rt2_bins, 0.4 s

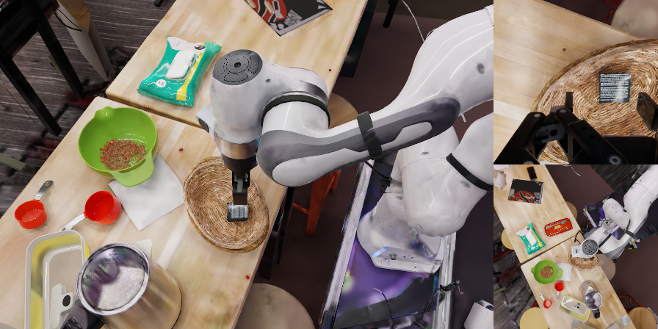R 355 116 111, -2 1 -100, -29 96 2, 69. Camera 215 482 848, 17 -49 -86, -95 -33 -1

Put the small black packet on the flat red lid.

0 127 139 127 127 128 132 60
